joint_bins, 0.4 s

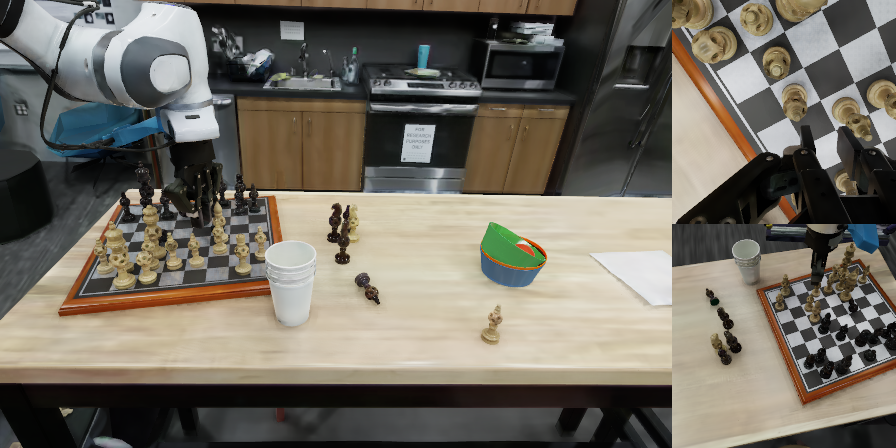R joints -8 2 -2 -125 0 129 85, 531 -96 112, -1 1 -100, 99 -11 -1, 24. Camera -66 -458 481, 85 16 -49, 20 -98 3

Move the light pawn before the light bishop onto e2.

128 133 127 136 129 126 144 72
